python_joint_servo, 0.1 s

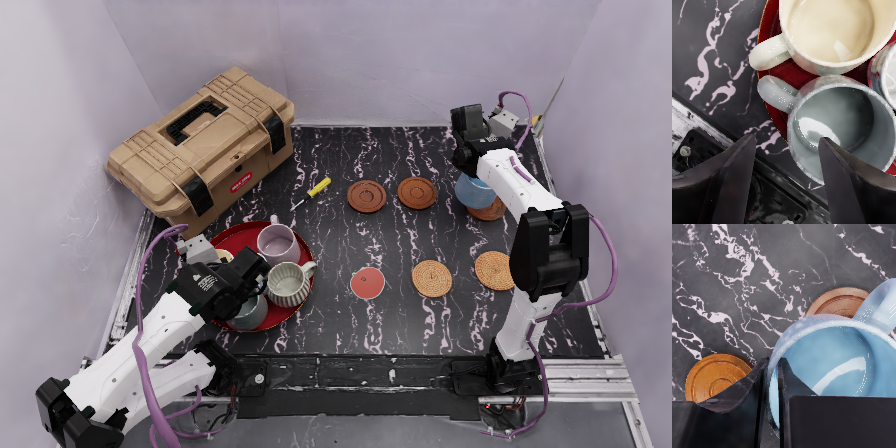R joints 10 108 89 -33 31 43, 482 -290 147, 62 -42 -66, -65 -75 -12, 8. L joints -39 49 45 -79 -40 -70, 134 300 130, 47 44 -76, 59 -80 -10, 46. Camera -172 28 947, 52 2 -86, 0 -100 -2
right.servo_j([0.178, 1.890, 1.557, -0.567, 0.546, 0.742])
right.gripper.move(0.008)
left.servo_j([-0.673, 0.850, 0.789, -1.379, -0.690, -1.214])
left.gripper.move(0.046)

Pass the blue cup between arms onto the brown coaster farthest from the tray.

right.servo_j([0.170, 1.912, 1.552, -0.614, 0.598, 0.756])
right.gripper.move(0.000)
left.servo_j([-0.672, 0.858, 0.789, -1.373, -0.696, -1.215])
